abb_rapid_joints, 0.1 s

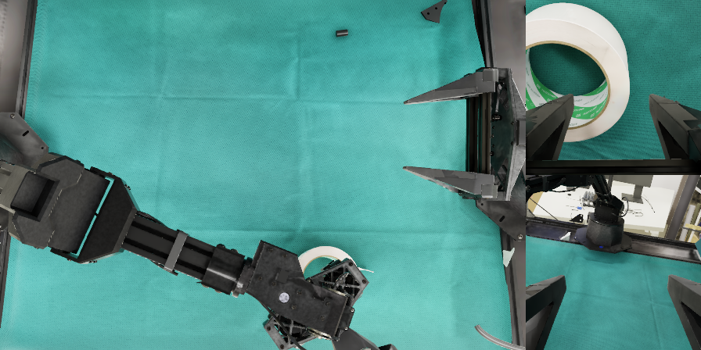R joints -3 -53 71 -3 -18 -8, 0 -176 295, 0 100 0, 98 0 19, 73. L joints -20 53 -50 0 86 32, -202 -78 75, -1 -3 -100, -61 79 -2, 51. Camera -156 11 814, 20 -2 -98, 2 -100 2
T_ROB_R: MoveAbsJ [-3.0,-53.1,71.5,-3.3,-18.5,-7.7], vmax, fine, tool0;
T_ROB_R: g_MoveTo 73.0;
T_ROB_L: MoveAbsJ [-20.4,52.5,-50.4,0.2,85.8,31.5], vmax, fine, tool0;
T_ROB_L: g_MoveTo 51.5;

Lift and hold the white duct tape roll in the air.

T_ROB_L: MoveAbsJ [-20.4,54.9,-49.4,0.2,84.9,31.5], vmax, fine, tool0;
T_ROB_L: g_MoveTo 51.2;
